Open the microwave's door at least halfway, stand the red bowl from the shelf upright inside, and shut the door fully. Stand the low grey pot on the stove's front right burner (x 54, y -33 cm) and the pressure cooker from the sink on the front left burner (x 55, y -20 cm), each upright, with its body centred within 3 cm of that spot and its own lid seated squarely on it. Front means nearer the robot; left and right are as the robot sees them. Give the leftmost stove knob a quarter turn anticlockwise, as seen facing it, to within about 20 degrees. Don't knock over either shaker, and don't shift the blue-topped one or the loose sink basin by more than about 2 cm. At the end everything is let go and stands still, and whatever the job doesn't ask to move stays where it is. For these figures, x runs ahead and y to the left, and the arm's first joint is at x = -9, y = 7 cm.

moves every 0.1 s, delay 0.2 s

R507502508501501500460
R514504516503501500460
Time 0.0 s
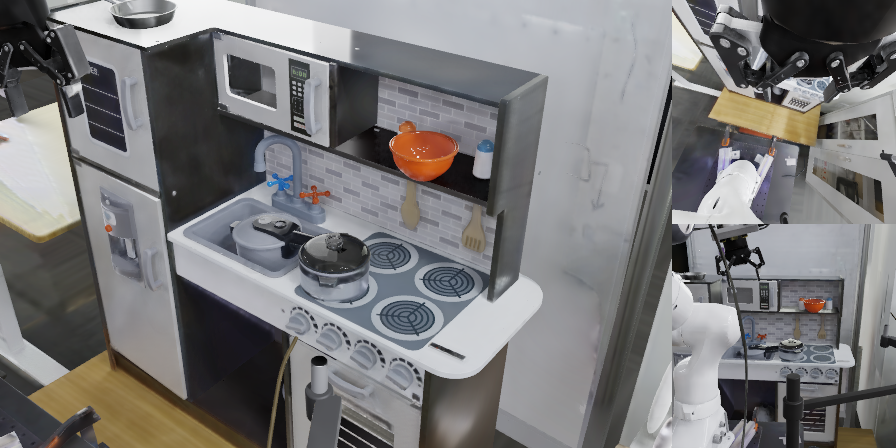C531 R412597466517598489412520543091e322547387

R524507526505502499461
R531509533506504499471
R531509533506504500481
R533508535506504501490
R534507537506505501500
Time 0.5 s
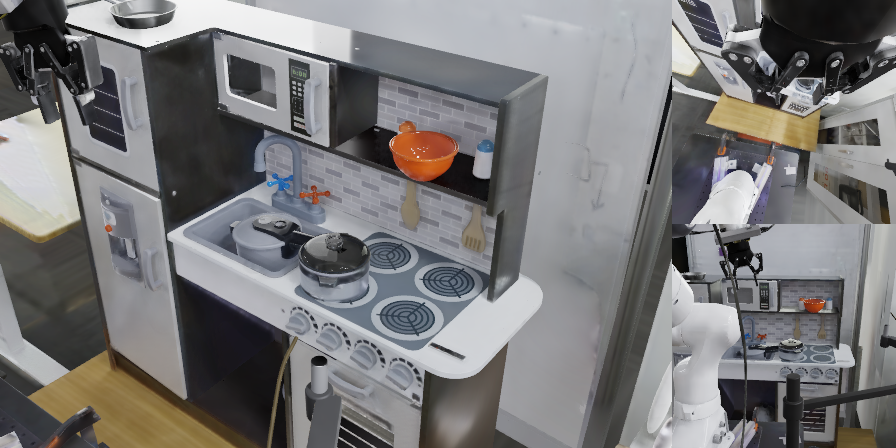C531 R419599473518598493413519544051e326543390

R536507539507505500500
R527504530505504500500
R527505530505504501500
R529504532506504501500
R533505536508505500500
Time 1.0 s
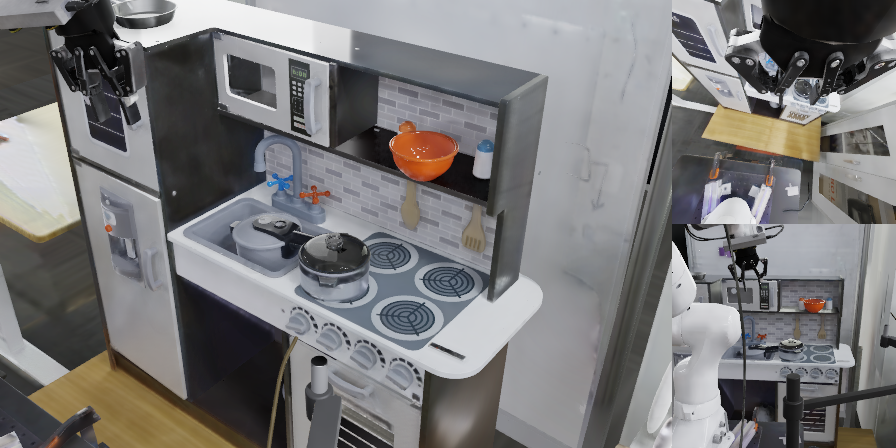C531 R430603484519598498414517548050e334536399

R526504528506504500500
R527505529506504500500
R529505533506504500500
R533505537507504500500
R526504529506504500500
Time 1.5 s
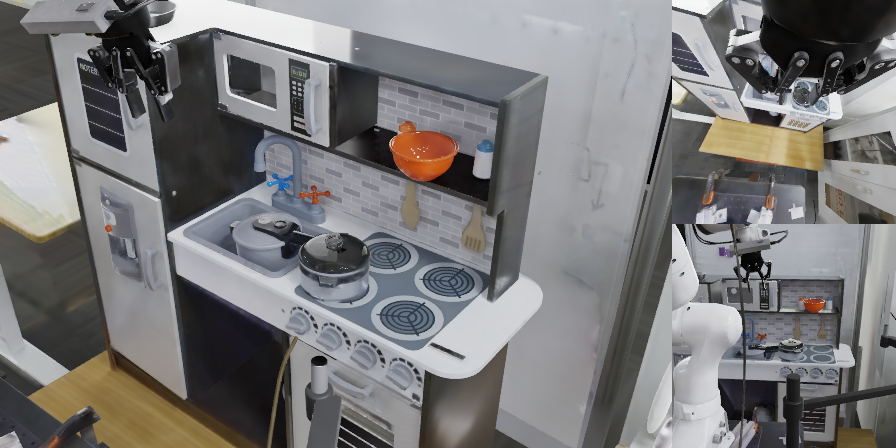C531 R439606494520598504416515552050e341532407

R528505531506504501500
R530506533506504500500
R533506538507504500500
R526504530506503500500
R527505532506504500500
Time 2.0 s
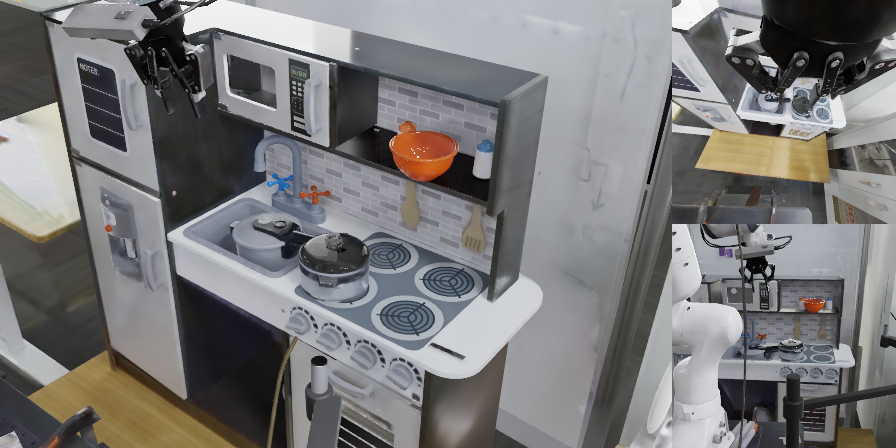C531 R449608504520597510418512556050e349529416

R530505534506504500500
R533506538507504500500
R526504530506503500500
R528506531506504500500
R530506533506504500500
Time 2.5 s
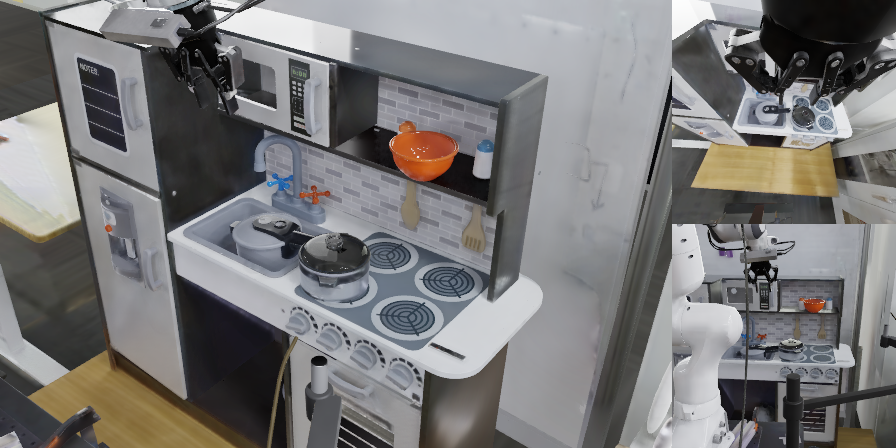C531 R459612515521597515420508560050e358528426

R534506538507504499500
R527504530506503499500
R529505531506503499500
R531505533506503500500
R535505537507504499500
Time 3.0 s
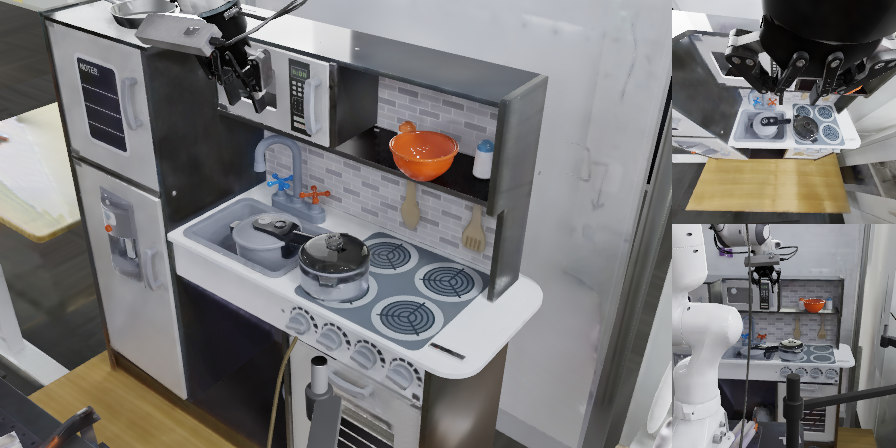C531 R468615525523595521422505563050e366529435

R538508540507503499500
R538510541506503499500
R534509536505502499500
R530509532504501499500
R526508527
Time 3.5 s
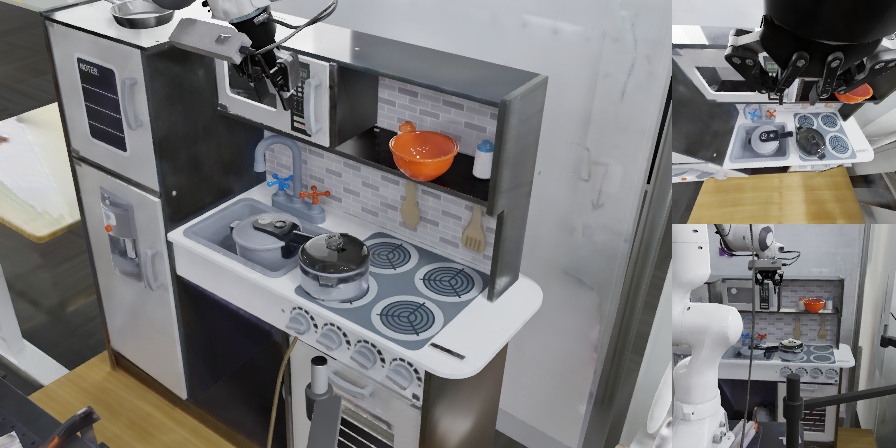C531 R478618536524594525425501566050e373532444

R522506524
R519505520
R514502515
R512501513
R511500512
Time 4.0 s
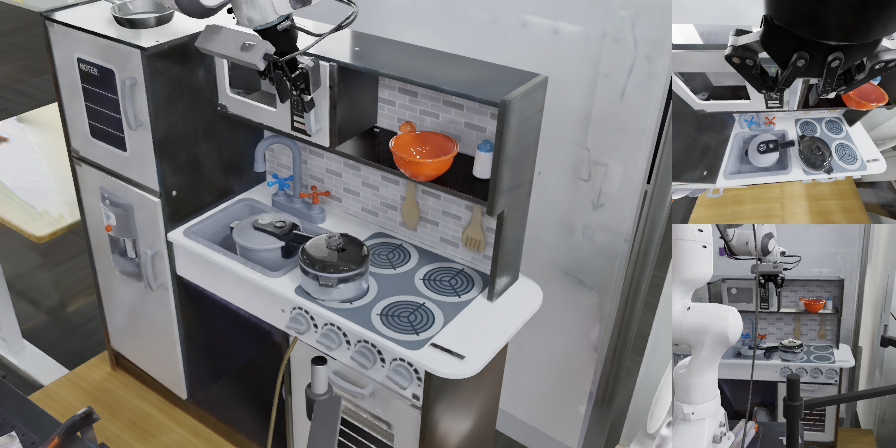C531 R485622544524593526426500567050e380536452

R510500512
R510501512
R510501512
R510502512
R508501510
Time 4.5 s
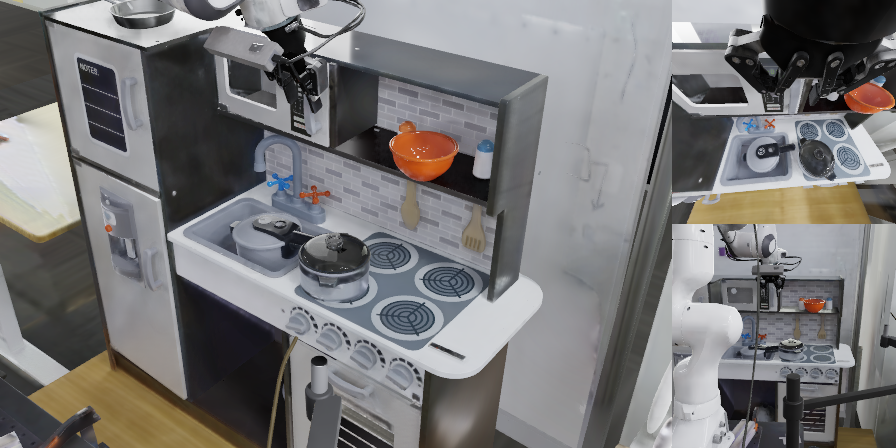C531 R487623546525593526426501567050e382537455

R506499508
R504498506
R503497505
R502497504
R502497504
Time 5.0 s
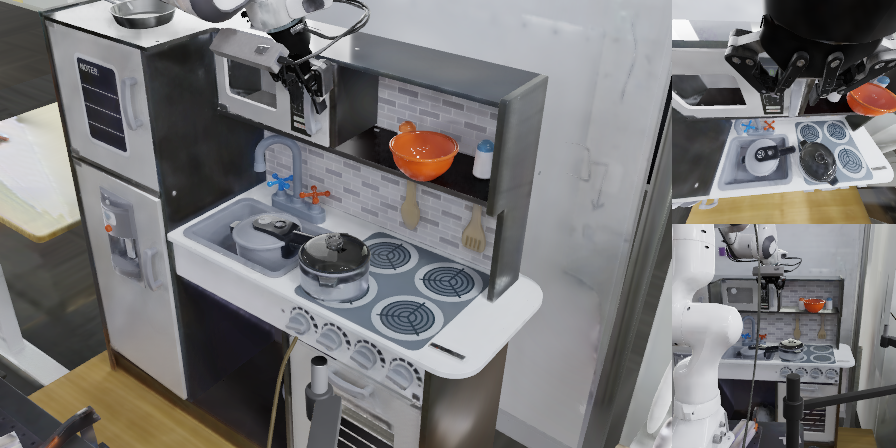C531 R488624548525593526426501567050e383538456

R502498503
R502499502
hold
hold
hold
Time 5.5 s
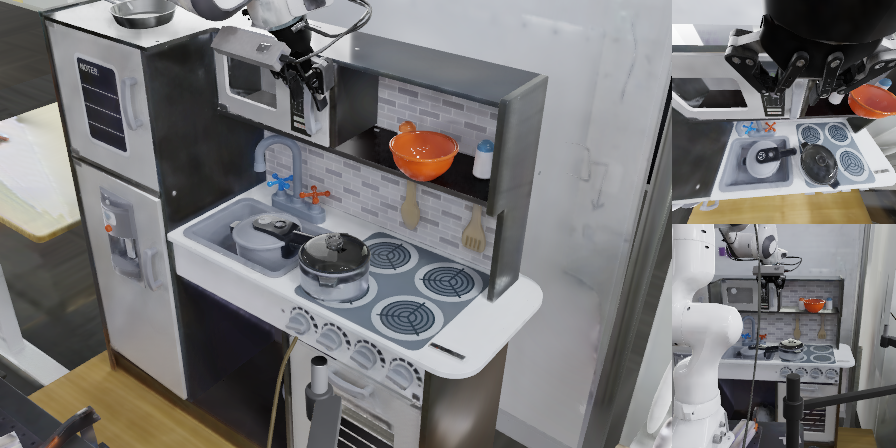C531 R489623549525593528425500566050e383538456

hold
hold
R501500499500500500460
R500500499500500500460
R500500500500500500460
R499500500500500500463
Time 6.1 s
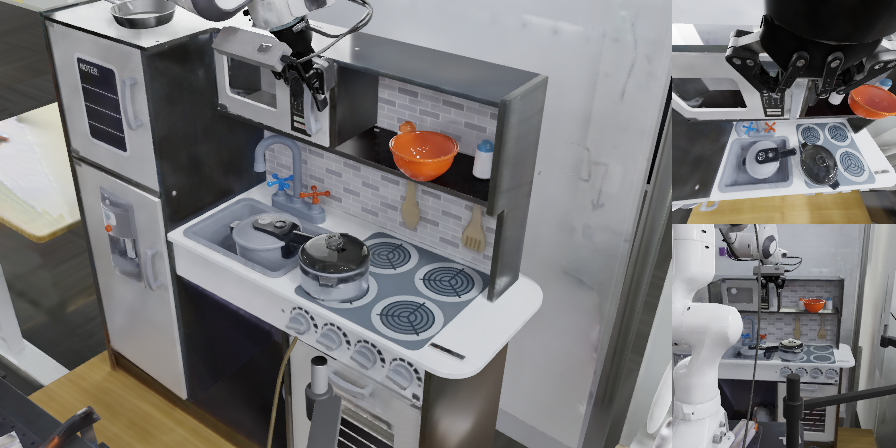C531 R489623549525593528425500566038e383539457

R499500500500500500472
R500500499500500500482
R501500498500500500483
R501500498500500500483
R501500498500500500483
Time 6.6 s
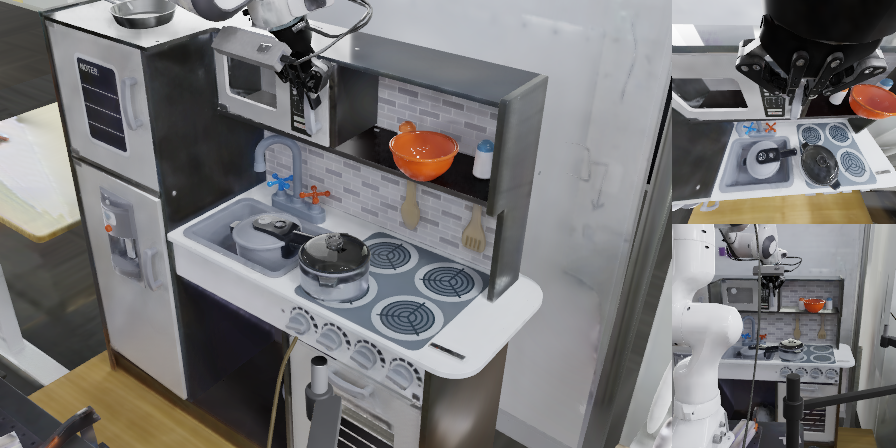C531 R489623549524593528425500566018e382538456

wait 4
R493500492500505500490
R484500486500510500490
R472500477500517500490
R461501470499522500490
R463501472499519500490
R458501472500520500490
R454501473500522499490
R459500477500519499490
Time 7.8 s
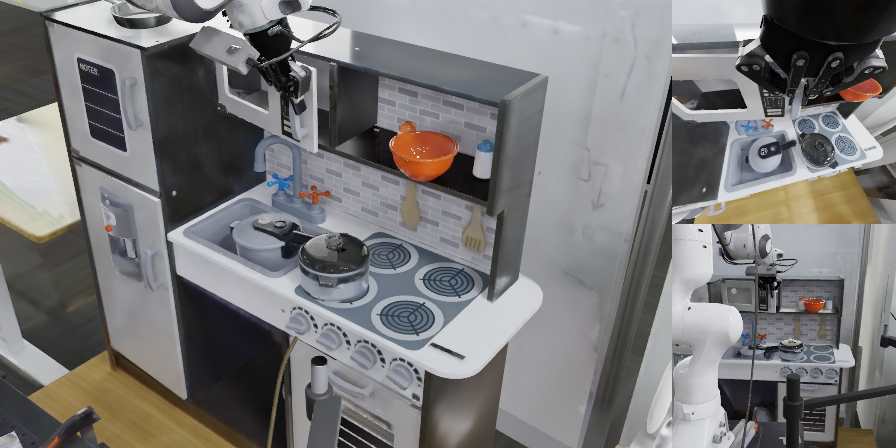C531 R480624542530593522441500581018e376534450

R455500478500520500490
R451500480501521500490
R457500483501518500490
R452500484500520500490
R448500486500521500490
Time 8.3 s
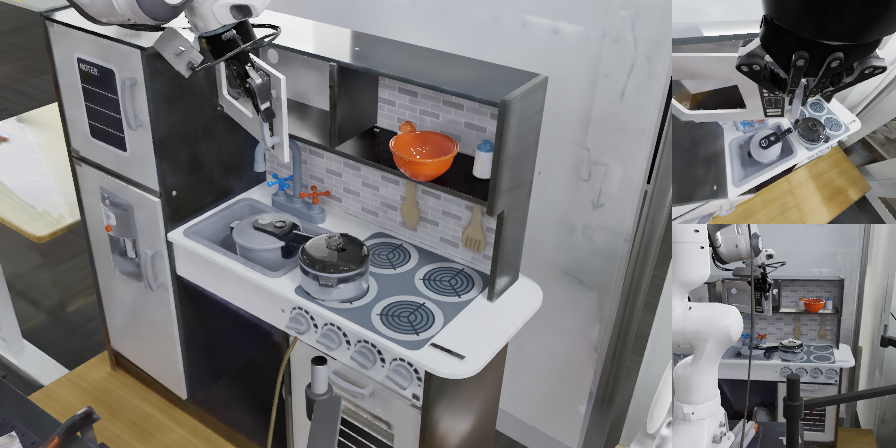C531 R468624535535593514461500592018e369530442

R454500488500518500490
R450500491500520500490
R447500493500521500490
R453500495500518500490
R451500498500519500490
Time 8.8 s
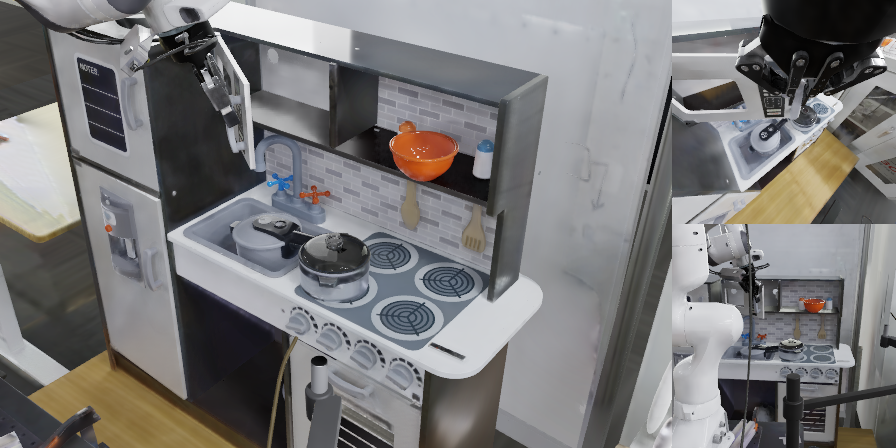C531 R455624532536593507481500598018e364529436

R449500500500521499490
R455500502500518499490
R455500505500518498490
R457500506500517498490
R459500507500517498490
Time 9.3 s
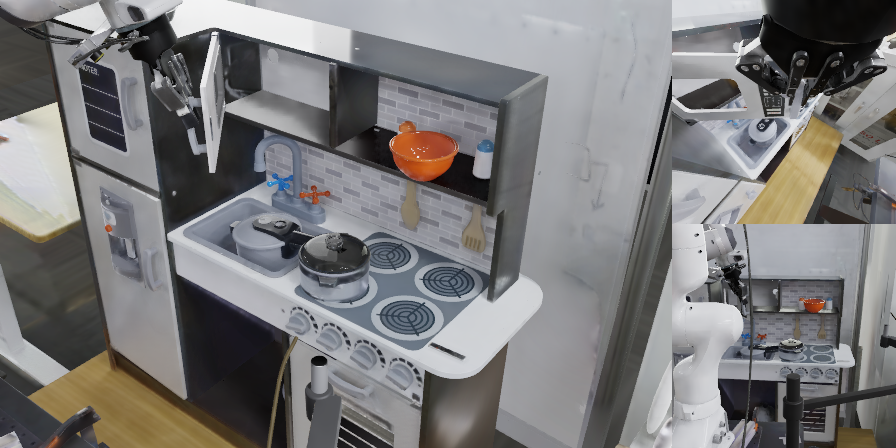C531 R440624531536593499504500600018e360528433

R470500507500512498490
R474500507499510498490
R478500507499510498490
R479500507499510499490
R481499507499509499490
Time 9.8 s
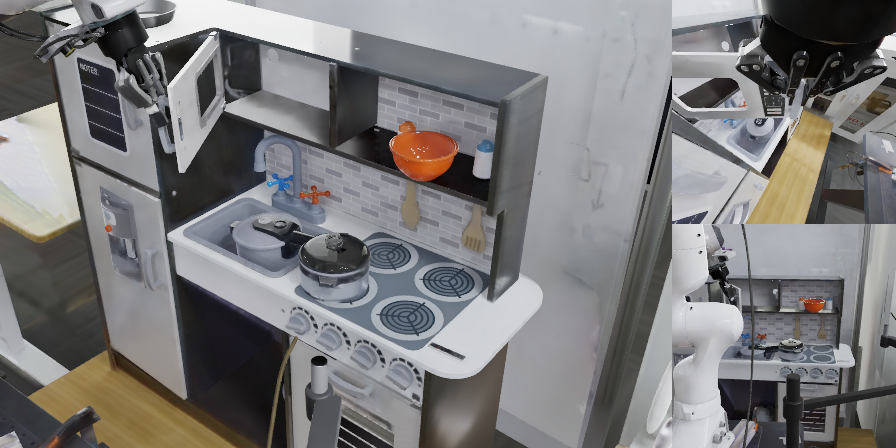C531 R430624533536593494519499598018e358528433

R483499506499508499490
R484499506499507499490
R485499506499507500490
R485499506499507500490
R486499505499507500490
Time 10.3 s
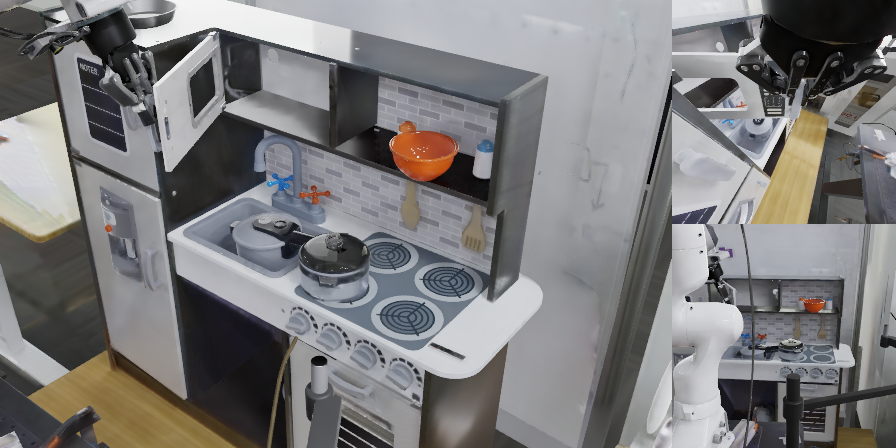C531 R425624534536593491526499597018e357528434

R488499505499506500490
R490499504499505500490
R492499503499504500490
R493499503499503500490
R494499503499503500490
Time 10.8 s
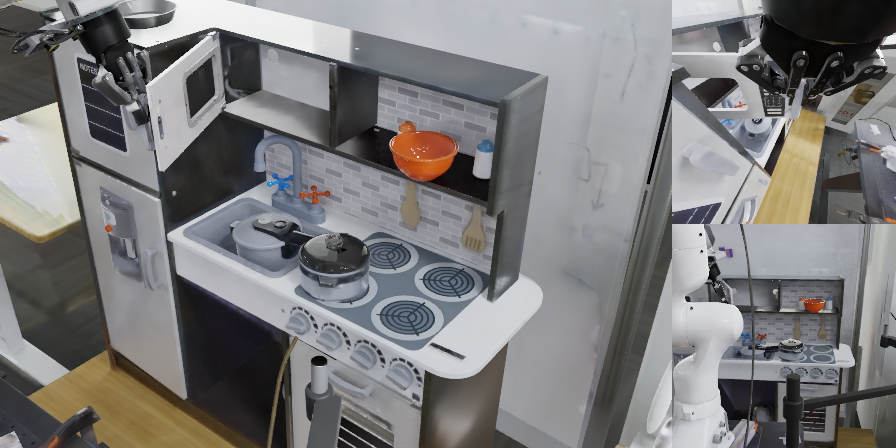C531 R423624535536593490529499596018e357528435

R494499503499503500490
R495499502
R497499501
hold
hold
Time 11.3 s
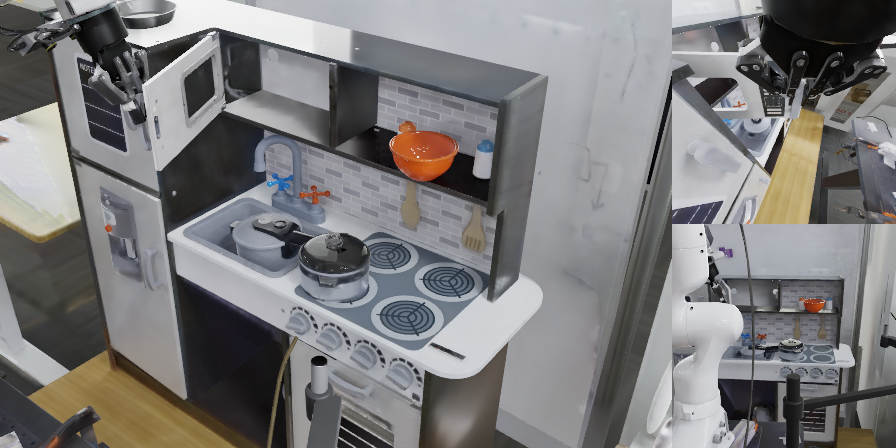C531 R422624535535593488532500595018e357528436

hold
hold
hold
R501499500500500500528
R501499500500500500528
R501499500500500500528
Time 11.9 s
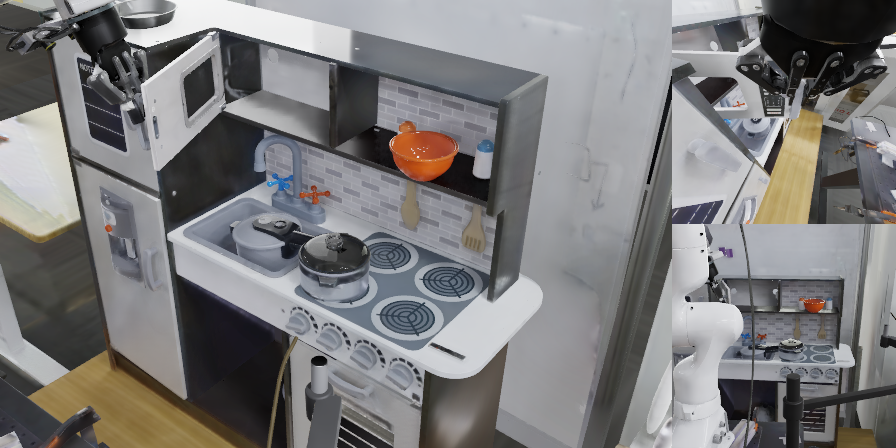C531 R422624535535593488532500595018e358528436

R500501499500500500519
R500502498499500500511
R499502498
R499502498
hold
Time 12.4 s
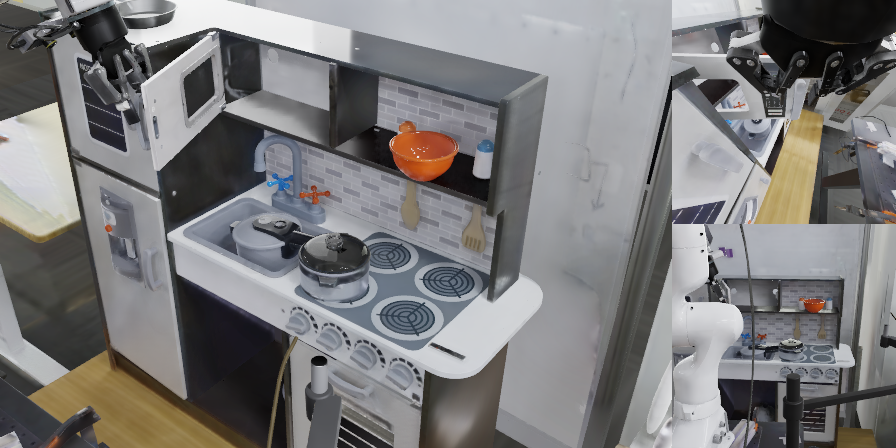C531 R422624536535593488532500595046e358528436

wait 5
R499489500500498500500
R498479500500496500500
R495460501500493500500
R493444501501490500500
R500439498501485500500
R508441494501480501500
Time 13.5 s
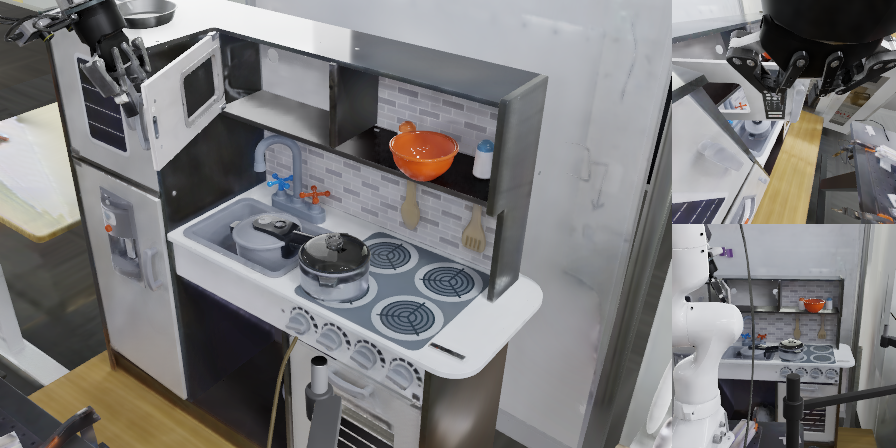C531 R421617536537592489527501596046e357528434

R522460488500476502500
R533479484500475503500
R540493483500474503500
R542501485501473502500
R542504485501472502500
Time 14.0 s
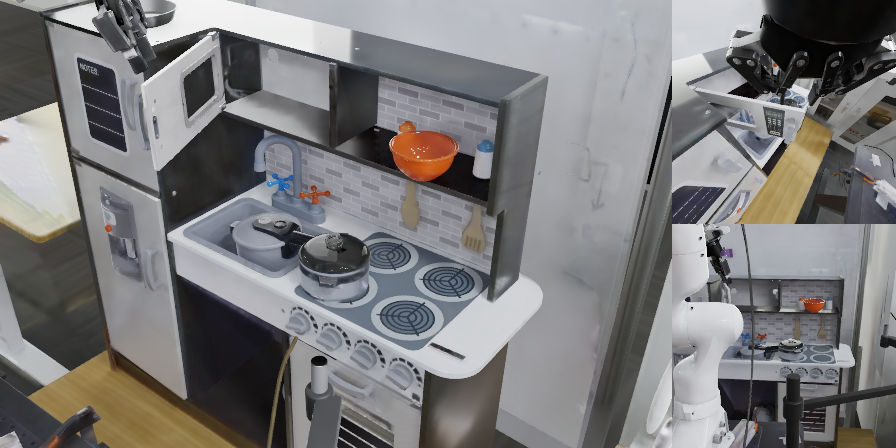C531 R430601532537593498500502600046e355528426

R541504485501472502500
R540502485502472502500
R540501486502472501500
R540500486502472501500
R540500486502472501500
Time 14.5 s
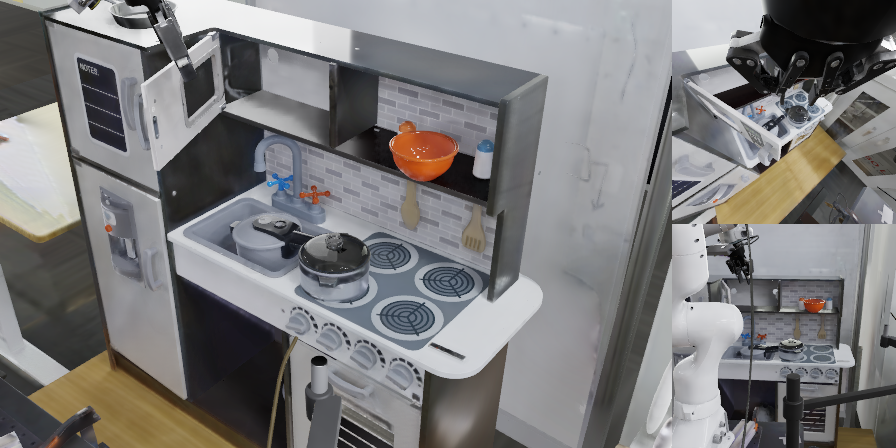C531 R449603525531594510463503593046e358528423

R542500487502473500500
R544500489502473500500
R546501492503473499500
R549501494503473498500
R537500500503480497500
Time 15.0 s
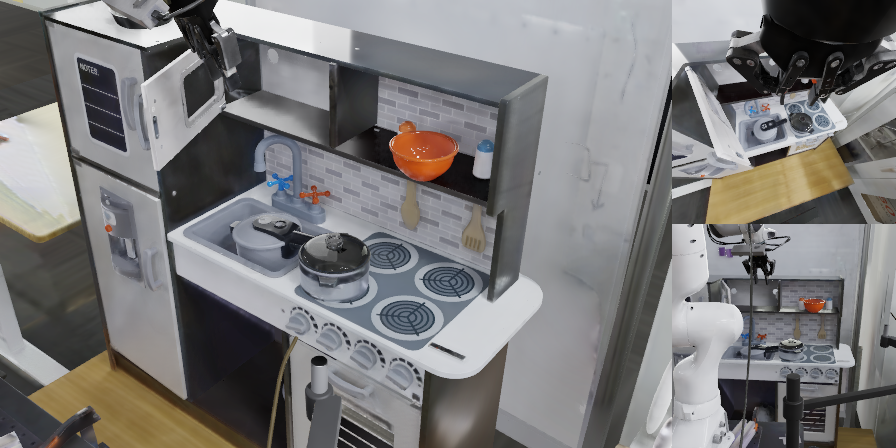C531 R462604518524595519436501577046e361528422

R539502501503481496500
R541503502505480495500
R536502503505484495500
R541504500506484493490
R545506501508483491490
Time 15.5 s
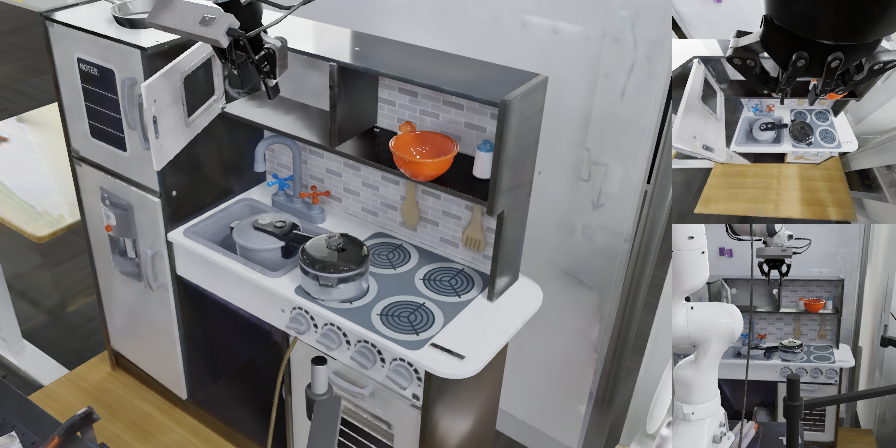C531 R475606515519594529419498558046e366529426

R537505503507486492492
R542508501509486490500
R545510502511485489500
R537507503509489490500
R540510501510490489500
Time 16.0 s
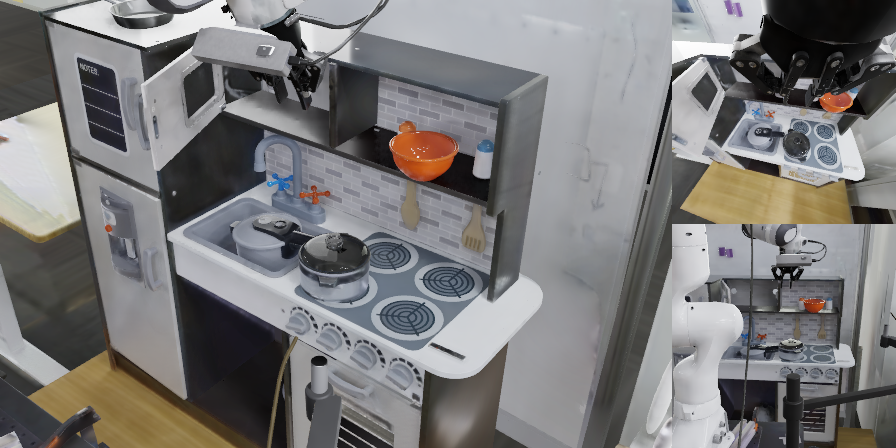C531 R488610514518587545408499539036e371530433

R542511503512489487500
R546514503515488485500
R551518499516488484500
R551519497515489484500
R546518498513490486500
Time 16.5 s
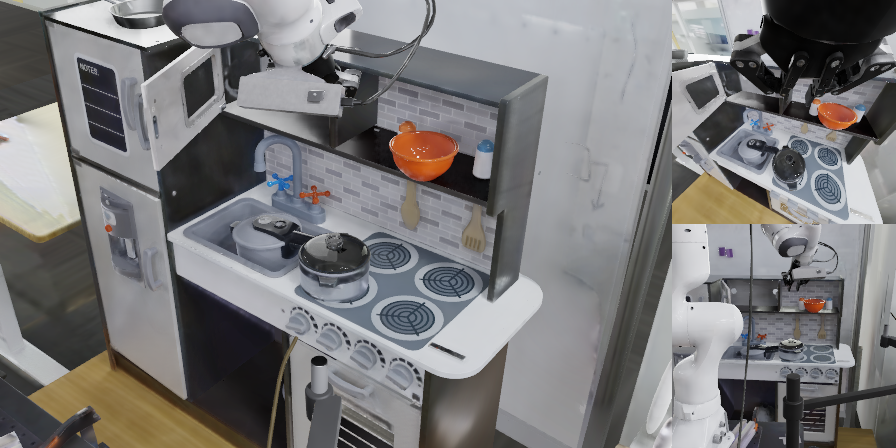C531 R498614515520575563404504526036e376532440

R540515500510491489500
R529509502506494492500
R524507502505495493500
R521505503506496494500
R519505502506496495500
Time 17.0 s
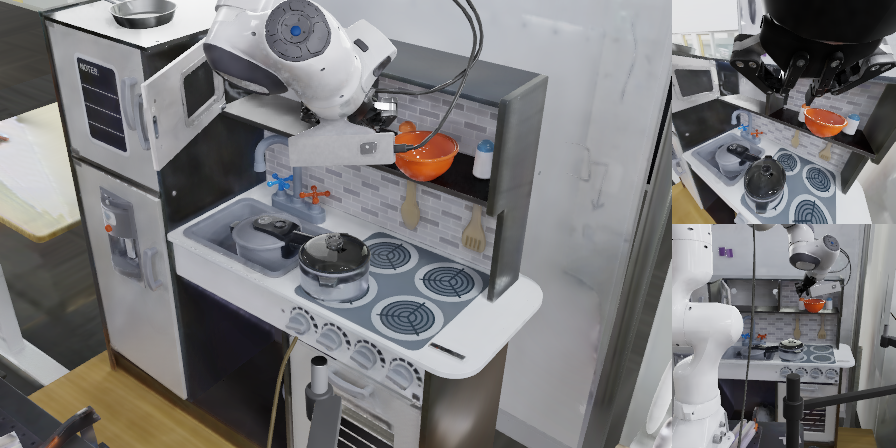C531 R509620514521563574402513517036e385537449

R519506499505497495500
R518506498505497496500
R517505498504497496500
R516505499504497496500
R516505499504498496500
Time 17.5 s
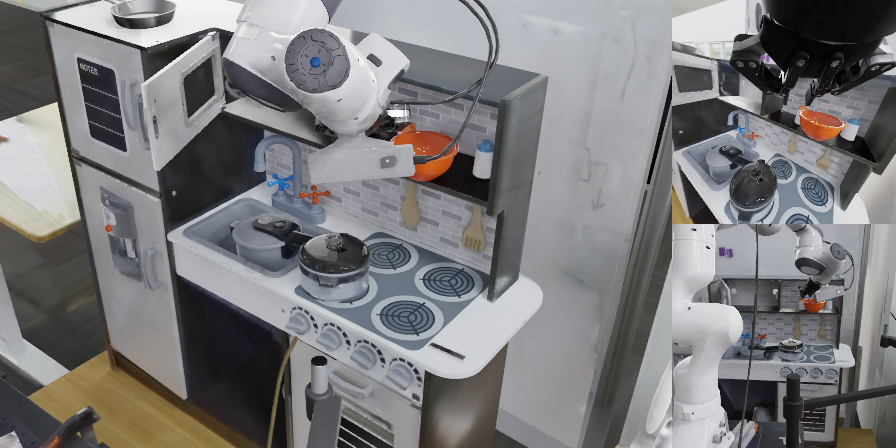C531 R513621515520557580402516513036e389539451

R513504499503499497500
R510503498
R508502498
R507501498
R506500498
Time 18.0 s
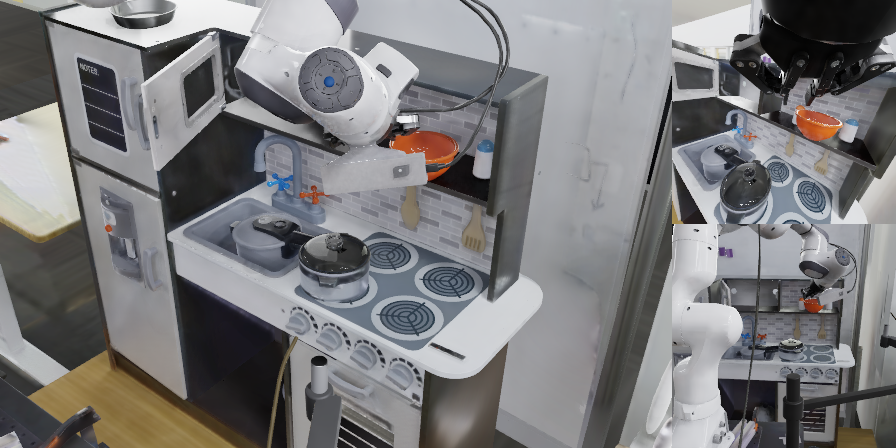C531 R515622515519555582402518511036e392541452

R506501498
R505501497
R504502498
R502501499
hold
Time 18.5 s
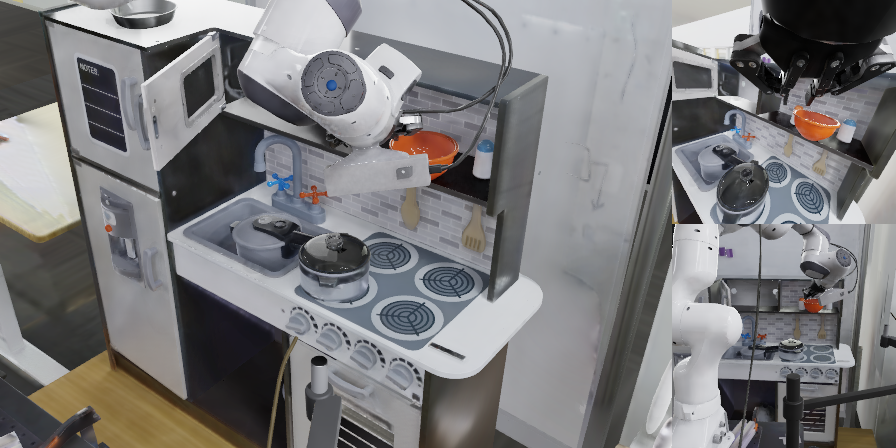C531 R517622515520554582402519511036e393542452

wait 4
R504503507
R508507514
R510511519
R512516522
R511517519
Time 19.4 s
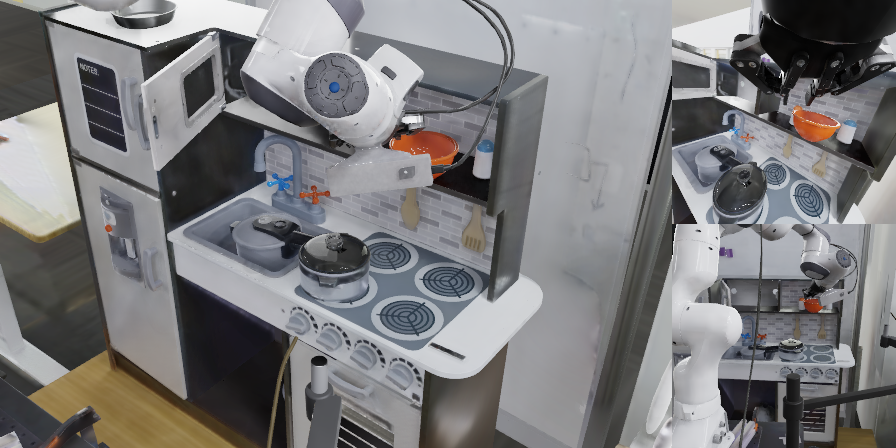C531 R518623519520553583402519511036e395544454

R511517516
R509512509
R508510507
R506508505
R505507505
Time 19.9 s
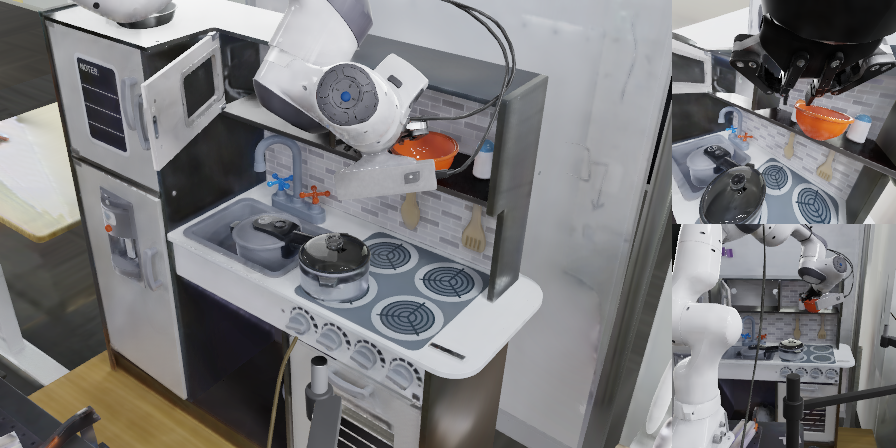C531 R520629524519553583402518510036e398547458

R504506503
R504506504
R504507504
R504508505
R504508505
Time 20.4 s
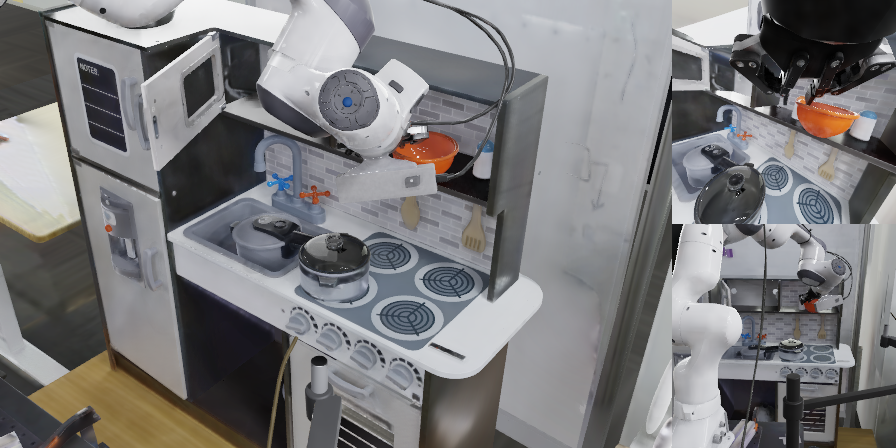C531 R520631526519553583402518511036e399548459

R504506503
R504504501
R504502499
R504500499
R503500499
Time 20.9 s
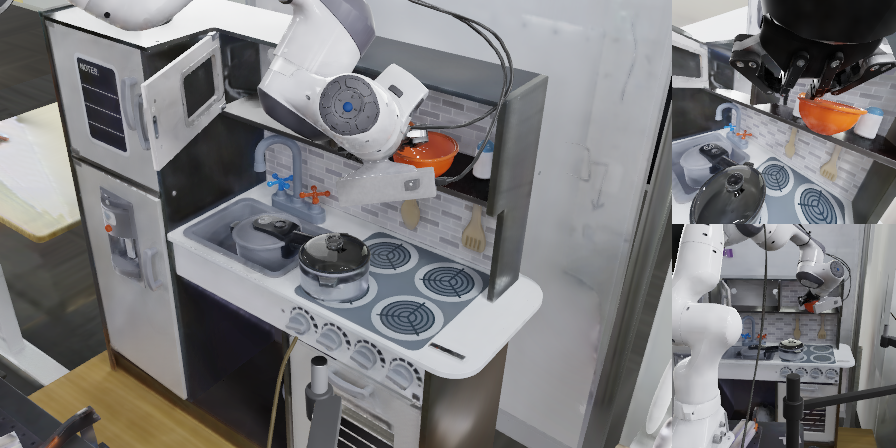C531 R520633527519553582402518511036e399549460

hold
hold
hold
hold
R499500500500500500464
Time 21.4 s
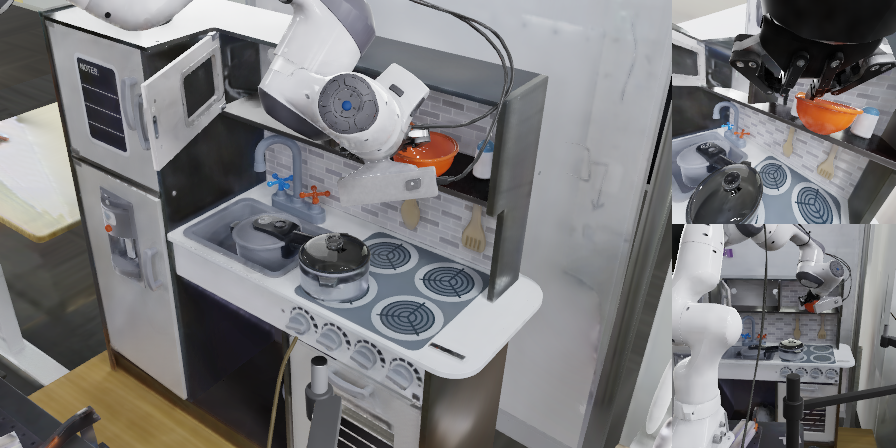C531 R521633527520554582403519512036e400549460

R499500500500500500464
R499500500500500500467
R499500500500500500477
R499500500500500500486
R499500500500500500491
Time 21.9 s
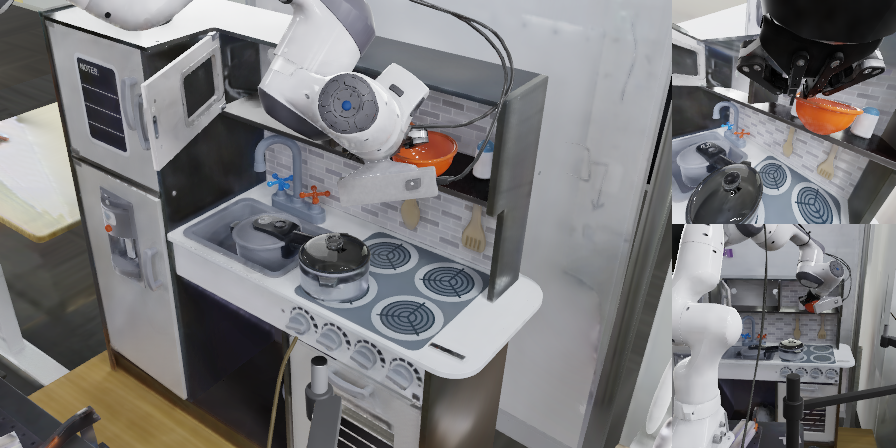C531 R521633527520554582403519512010e399549460

R499500500500500500491
R500500500500500500491
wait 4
R498494497
R496489495
R494488493
R492487491
R490489489
R488491488
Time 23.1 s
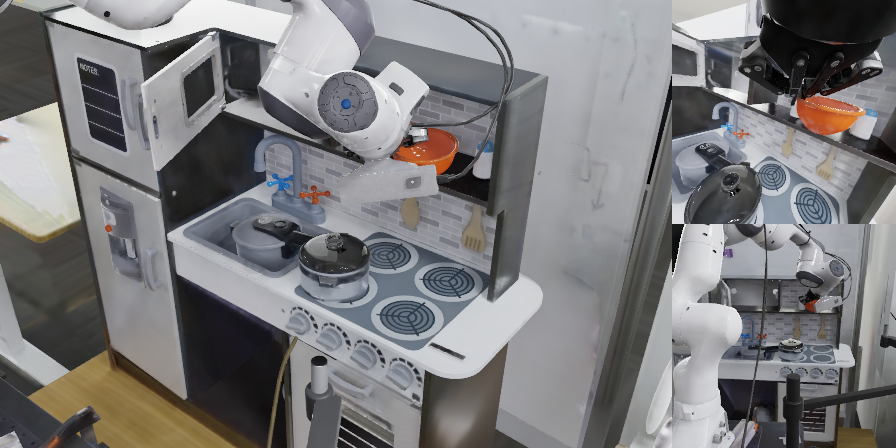C531 R521631527521553582403520512010e399549459

R486493487
R487494489
R488496491
R489496493
R490497494
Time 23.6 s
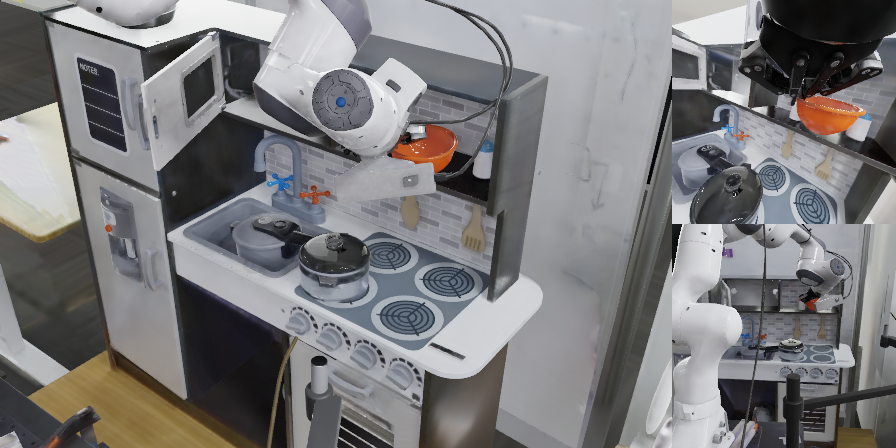C531 R520629525521552582403519513010e398547458

R491497494
R491497494
R493497495
R494497497
R496498499
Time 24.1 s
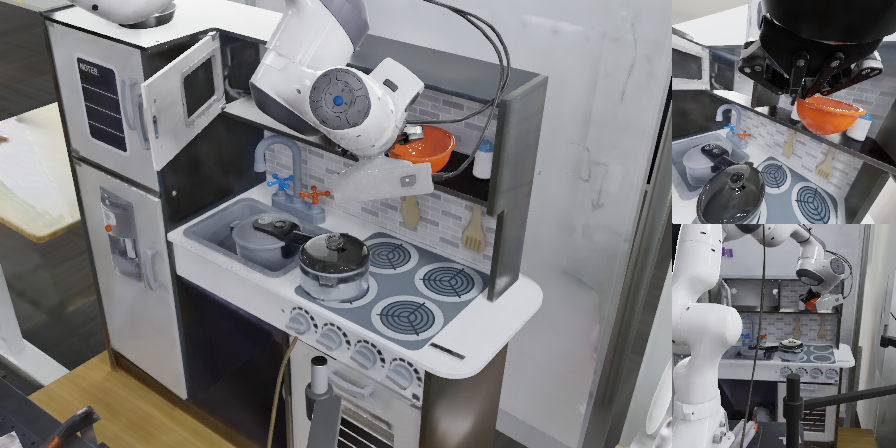C531 R519629523521553582403520512010e397546457

R498500501
hold
R501502501
R502501501
R502501500
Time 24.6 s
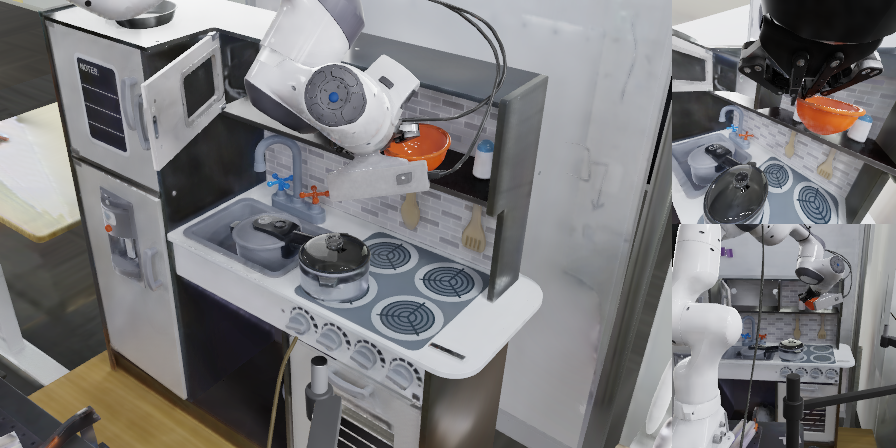C531 R517628523520554582403519511010e396545456

R502501500
R502501500
R502501501
R502501501
R502501501
R502501501
R502501501
R502501501
R502501501
R502500501
R502500501
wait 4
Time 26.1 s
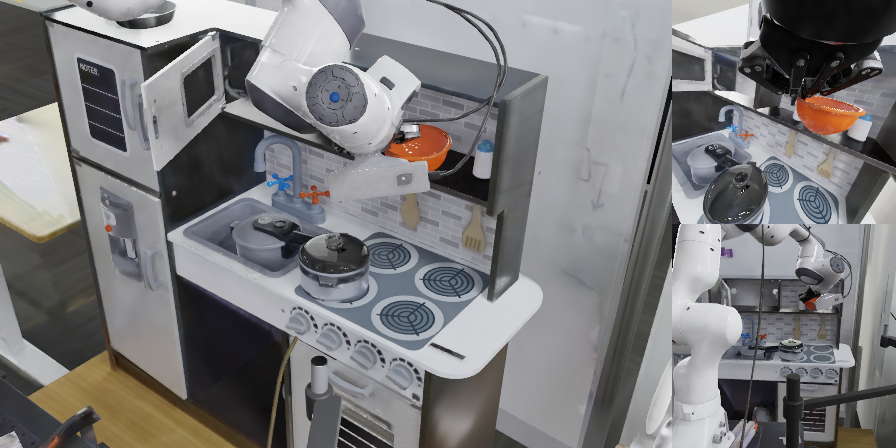C531 R518629523520554582403519512009e396545457

hold
R493500491499500501491
R486499483
R472499477498500502491
R458497474498499503491
R452494476498499503491
R445492487
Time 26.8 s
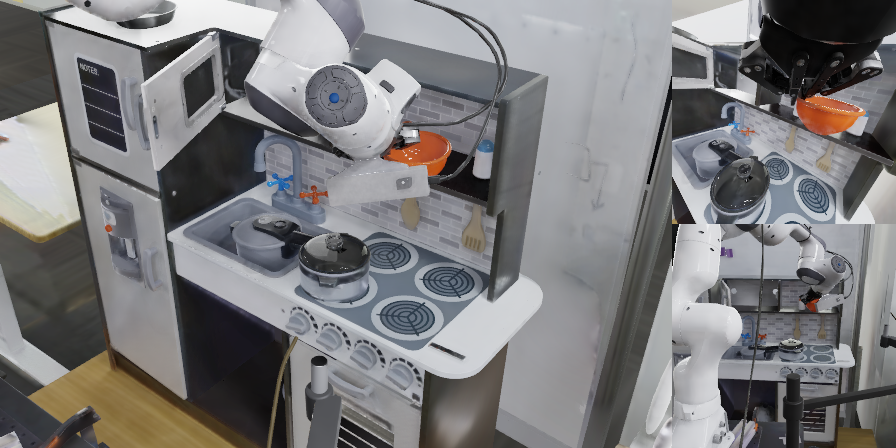C531 R514631518519557580402518510009e393543454

R441492499499500501491
R437494507
R437495516500499501491
R439495521
R442496523
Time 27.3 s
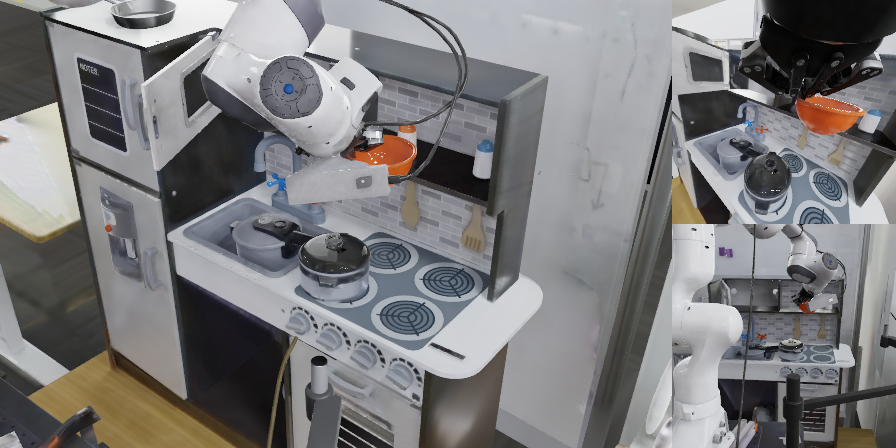C531 R500629518518559579402517510009e385537448

R456496516
R458495516501499500491
R459495518
R455495522
R463495517
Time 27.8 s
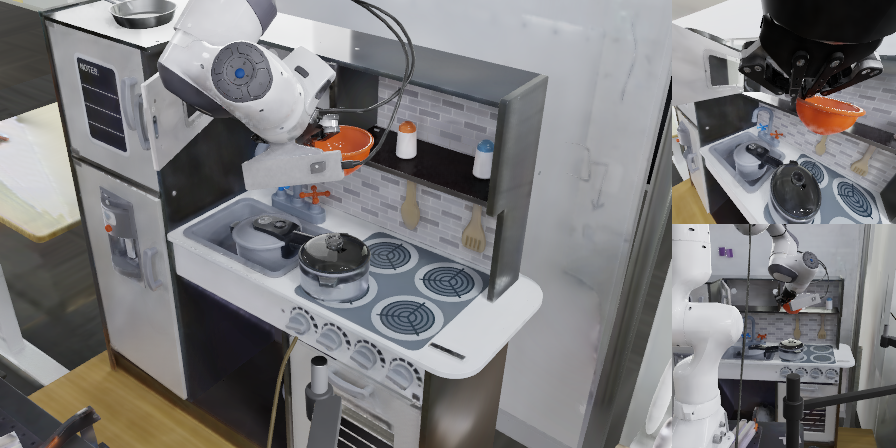C531 R486630527516560578402516508009e378533445

R461495518502500500491
R460495519
R456496522
R463496516
R465496520502499500491
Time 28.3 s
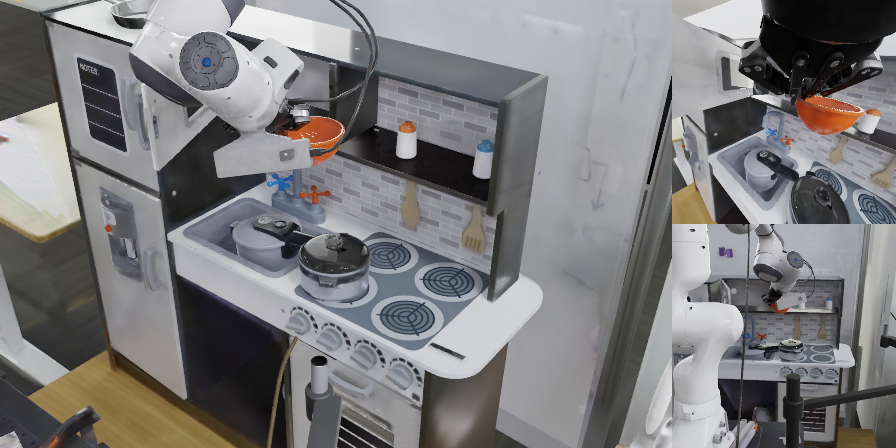C531 R474629537516560579402516508009e374532443

R467496523
R466497529
R477498535
R489499540
R501500540
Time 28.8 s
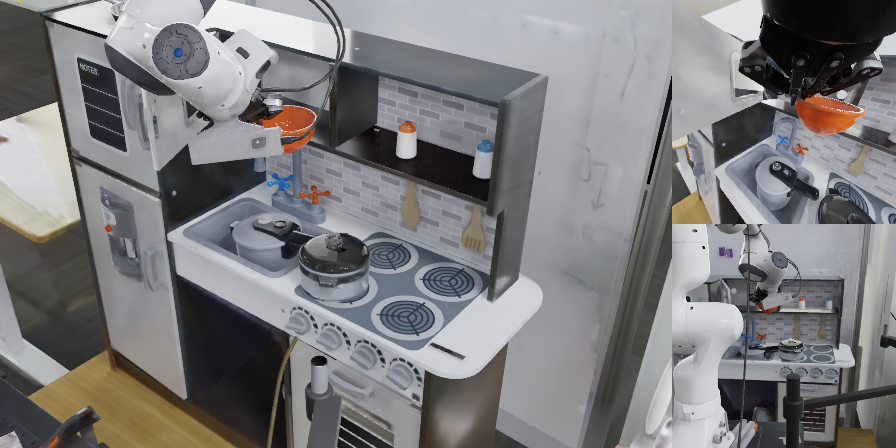C531 R463629548514559579401515506009e372532445

R514503542
R521505544
R518506533
R520506533
R521506534
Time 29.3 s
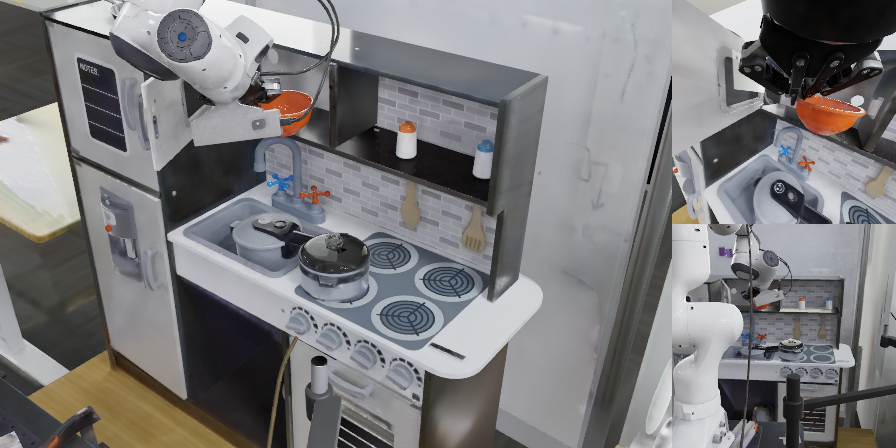C531 R466628562514559580401516506009e374534453

R522504535
R521504534
R519505530
R513505520
R510504516
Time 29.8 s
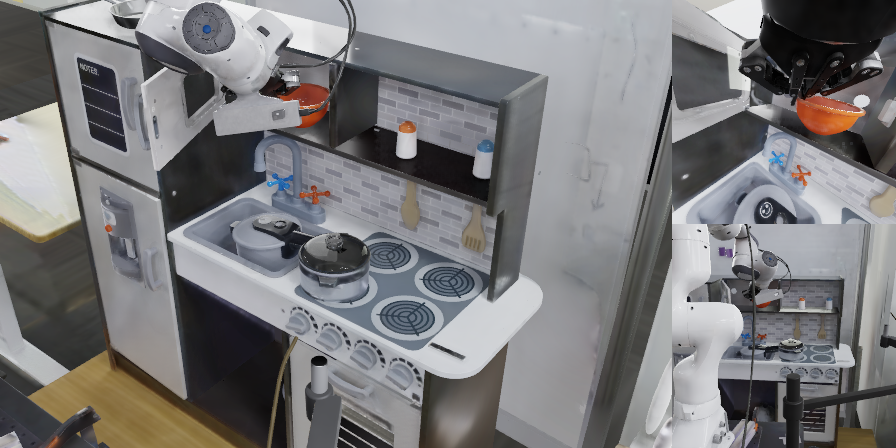C531 R473629573516559579402516508009e378540463

R508503514
R508502513
R507502511
R506503509
R504505507
